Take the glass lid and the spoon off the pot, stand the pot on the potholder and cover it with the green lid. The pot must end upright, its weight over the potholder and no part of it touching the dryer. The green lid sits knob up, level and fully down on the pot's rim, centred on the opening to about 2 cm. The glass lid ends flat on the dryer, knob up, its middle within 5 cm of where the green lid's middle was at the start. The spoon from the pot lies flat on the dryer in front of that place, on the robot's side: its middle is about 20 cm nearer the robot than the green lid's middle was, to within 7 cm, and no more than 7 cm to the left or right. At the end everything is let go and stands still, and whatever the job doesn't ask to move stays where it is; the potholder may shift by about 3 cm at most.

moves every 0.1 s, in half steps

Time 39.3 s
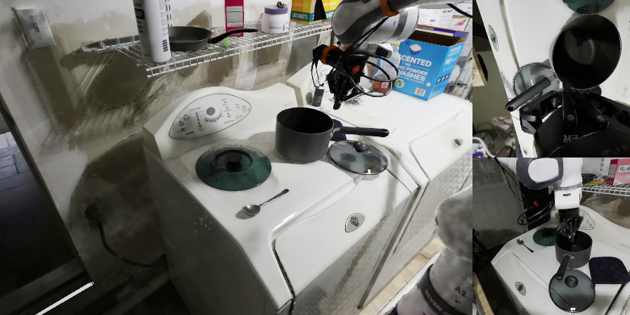C536 R576598453495599509448490585000e604499335

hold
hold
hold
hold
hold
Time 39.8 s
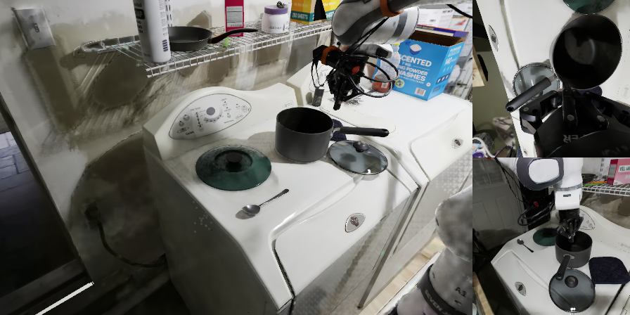C536 R576599453495599509448490585000e604499335

R485512481494498497540
R475526463492496494540
R468534453488494492540
R471538453489496491539
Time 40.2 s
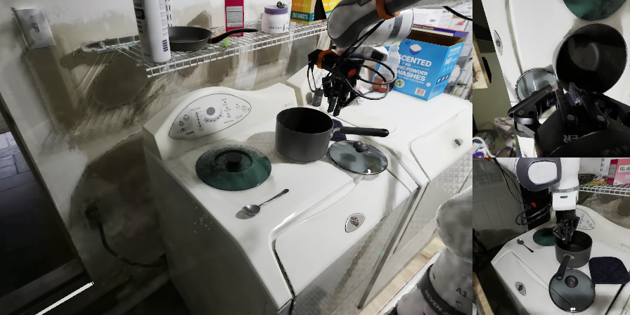C536 R572601449495600504446494584025e604499335

R483528467492498491530
R490524474493498493521
R495520477496498493512
R497518479496498493500
